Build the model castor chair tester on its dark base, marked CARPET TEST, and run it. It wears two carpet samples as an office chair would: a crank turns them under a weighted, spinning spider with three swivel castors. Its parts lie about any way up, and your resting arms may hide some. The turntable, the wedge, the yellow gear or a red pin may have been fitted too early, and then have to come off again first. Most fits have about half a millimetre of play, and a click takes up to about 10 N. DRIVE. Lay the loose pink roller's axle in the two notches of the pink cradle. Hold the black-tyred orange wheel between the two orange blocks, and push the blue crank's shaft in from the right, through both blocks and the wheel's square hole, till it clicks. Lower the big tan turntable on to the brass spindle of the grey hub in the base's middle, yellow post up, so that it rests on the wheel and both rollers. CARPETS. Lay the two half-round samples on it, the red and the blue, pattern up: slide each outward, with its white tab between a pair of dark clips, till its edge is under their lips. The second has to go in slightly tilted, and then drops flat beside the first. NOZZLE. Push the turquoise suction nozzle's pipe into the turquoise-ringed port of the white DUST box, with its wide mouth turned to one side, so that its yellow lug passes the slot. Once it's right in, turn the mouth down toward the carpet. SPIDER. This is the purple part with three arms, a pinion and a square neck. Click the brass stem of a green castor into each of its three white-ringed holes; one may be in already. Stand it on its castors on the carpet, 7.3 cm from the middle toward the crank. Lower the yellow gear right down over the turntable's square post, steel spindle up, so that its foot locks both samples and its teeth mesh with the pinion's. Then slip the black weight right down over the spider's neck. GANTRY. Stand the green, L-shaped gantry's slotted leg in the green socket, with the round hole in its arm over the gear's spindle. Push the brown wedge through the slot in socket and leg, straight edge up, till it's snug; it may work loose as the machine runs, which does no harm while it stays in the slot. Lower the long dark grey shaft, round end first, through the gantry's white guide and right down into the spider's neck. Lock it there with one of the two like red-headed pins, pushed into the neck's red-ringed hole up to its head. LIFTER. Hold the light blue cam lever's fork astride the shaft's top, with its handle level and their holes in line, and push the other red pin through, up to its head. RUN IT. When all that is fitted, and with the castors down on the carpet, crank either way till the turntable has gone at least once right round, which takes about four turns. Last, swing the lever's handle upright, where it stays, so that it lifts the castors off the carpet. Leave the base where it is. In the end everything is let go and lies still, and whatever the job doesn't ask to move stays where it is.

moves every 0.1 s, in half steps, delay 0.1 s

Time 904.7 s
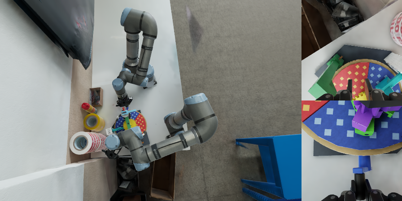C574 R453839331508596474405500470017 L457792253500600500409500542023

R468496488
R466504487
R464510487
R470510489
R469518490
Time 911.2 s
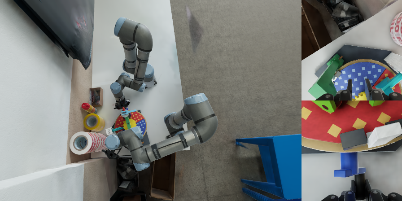C574 R447853328508596473405500470017 L457792253500600500409500542023

R513504506
R511502504
R511502504
R511502504
R510502503
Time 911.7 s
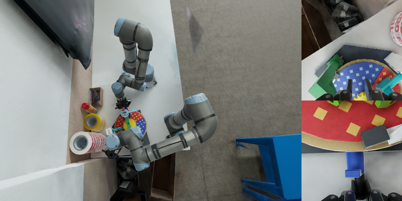C574 R449853329508596473405500470017 L457792253500600500409500542023

R510502503
R508500502
R508500502
R508500502
R508498502
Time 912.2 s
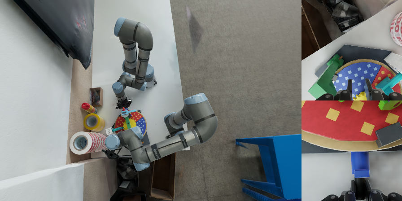C574 R451854330508596473405500470017 L457792253500600500409500542023

R508498502
R508498502
R508498502
R508498502
R508498502
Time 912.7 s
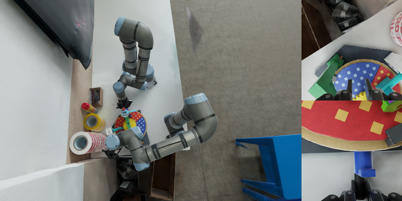C574 R452854330508596473405500470017 L457792253500600500409500542023

R506498502
R504498501
hold
hold
hold
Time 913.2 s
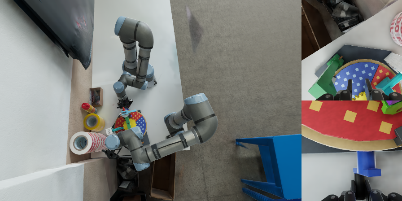C574 R453853330508596473405500470017 L457792253500600500409500542023

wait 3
R506498502
R513498504
R523490507
R531482510
R532472510
R531464510
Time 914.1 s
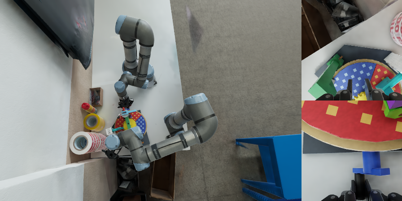C574 R455852331508596473405500470017 L457792253500600501409500542023

R523458507
R515452505
R504450501
R496448499
R485452495
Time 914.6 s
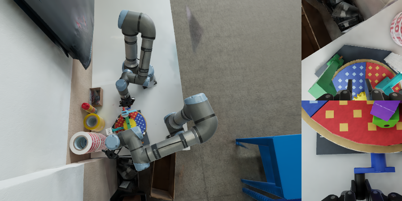C574 R458846332508596473405500470017 L457792253500600500409500542023

R475454492
R468462490
R462468488
R468478490
R466486487
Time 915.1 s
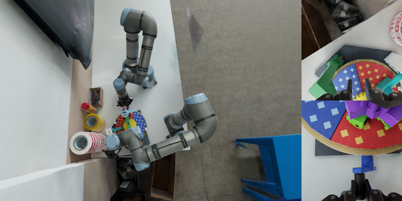C574 R454840331508596473405499470017 L457792253500600500409500542023

R462494486
R468496488
R466504487
R464510487
R470510489
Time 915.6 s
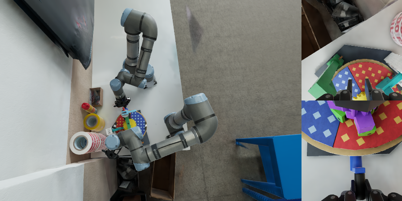C574 R449839329508596474405500470017 L457792253500600501409500542023

R470518489
R472524489
R475522492
R479528493
R483534495
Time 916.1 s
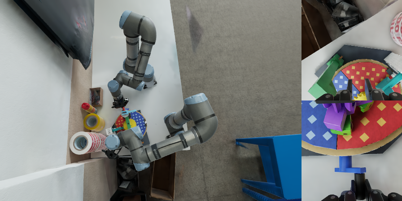C574 R445841328508596474405500470017 L457792253500600501409500542023

R487530496
R492534498
R498538499
R500534500
R508536502
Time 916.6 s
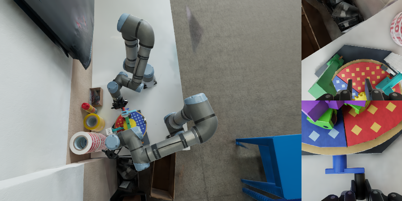C574 R444846327508596473405500470017 L457792253500600501409500542023

R513536504
R513530504
R521530507
R527528508
R525524508
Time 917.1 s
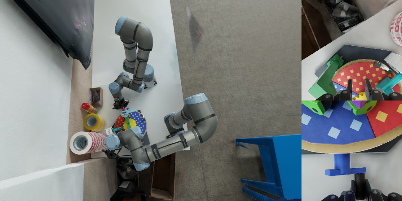C574 R445851328508596473405499470017 L457792253500600501409500542023

R531520510
R534516511
R531510510
R532504512
R536498513
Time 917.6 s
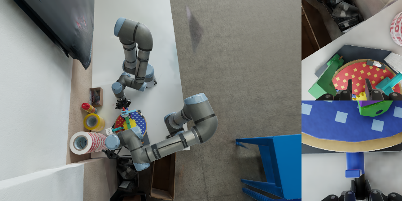C574 R450854329508596473405500470017 L457792253500600501409500542023

R530496511
R534488511
R534482511
R534474511
R531466510
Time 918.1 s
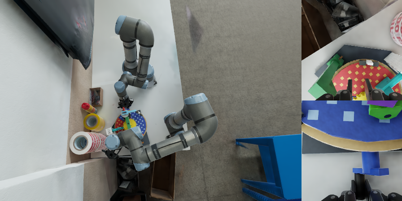C574 R455852331508596473405500470017 L457792253500600501409500542023

R525458508
R517452505
R506450502
R498448499
R487450496
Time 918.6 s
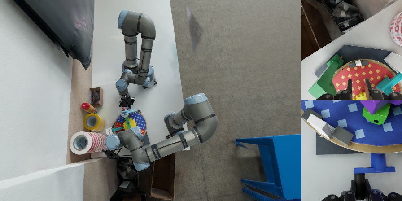C574 R458846332508596473405500470017 L457792253500600501409500542023

R477452493
R469460490
R464466489
R468476490
R466486487
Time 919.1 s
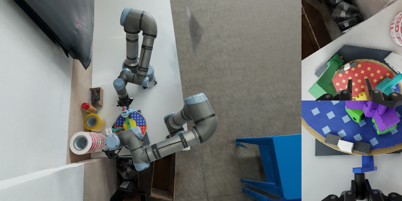C574 R455840331508596473405499470017 L457792253500600501409500542023

R464492487
R468496488
R466502487
R464508487
R470508489
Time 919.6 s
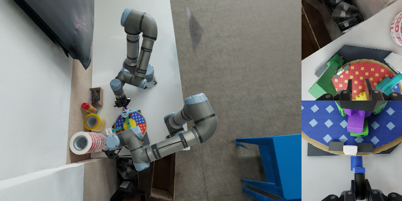C574 R450839329508596474405500470017 L457792253500600501409500542023

R470516489
R470522489
R476522490
R480528492
R481534494
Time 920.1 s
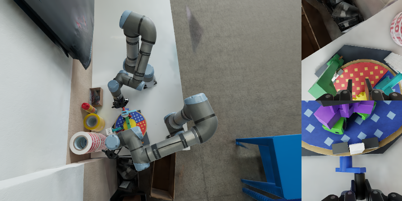C574 R445841328508596474405500470017 L457792253500600501409500542023

R485530495
R490534497
R496536499
R498532499
R504532501
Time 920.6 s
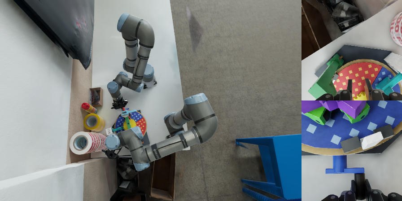C574 R444846327508596473405500470017 L457792253500600501409500542023

R508532502
R511532504
R511526504
R513522506
R515518507
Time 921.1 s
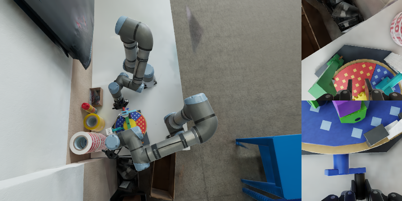C574 R445850327508596473405500470017 L457792253500600501409500542023

R517516507
R517516507
R515514505
R515512505
R515508505
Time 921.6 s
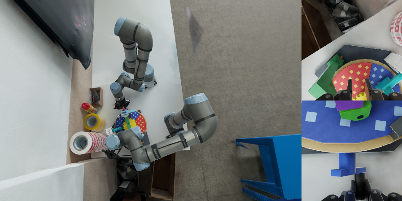C574 R447852328508596473405500470017 L457792253500600501409500542023

R515506505
R515506505
R513504504
R511502504
R510502503
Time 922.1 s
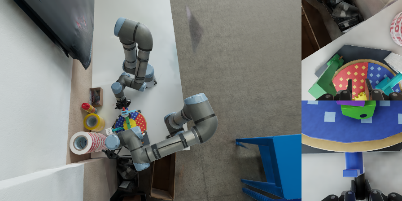C574 R449853329508596473405500470017 L457792253500600501409500542023

R510502503
R510502503
R508502502
R508500502
R508500502
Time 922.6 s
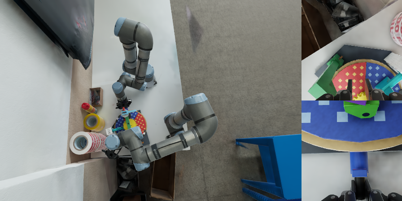C574 R450854329508596473405500470017 L457792253500600501409500542023

R508500502
R508500502
R508500502
R508498502
R508498502
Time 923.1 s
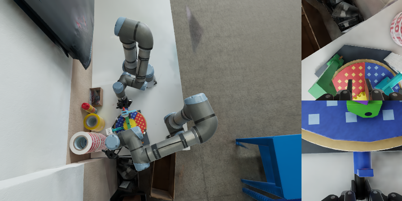C574 R451854330508596473405500470017 L457792253500600501409500542023

R508498502
R506500502
hold
hold
hold
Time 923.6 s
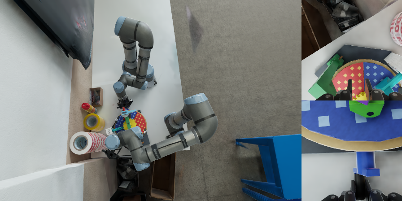C574 R452853330508596473405500470017 L457792253500600501409500542023

hold
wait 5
R500500500500500500514
R500500500500500500514
R500500500500500500514
R500500500500500500514
